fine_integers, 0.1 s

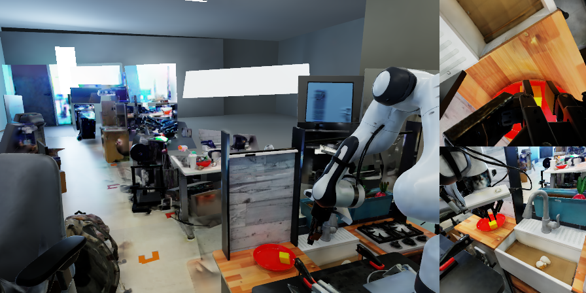R 523 -28 116, 15 18 -97, -87 49 -4, 21. Camera -349 609 747, 94 -27 -23, -27 -96 0
52277,-2784,11620,-14753,25226,1178,2093

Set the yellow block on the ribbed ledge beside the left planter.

54555,543,9706,-14103,24745,2024,4631
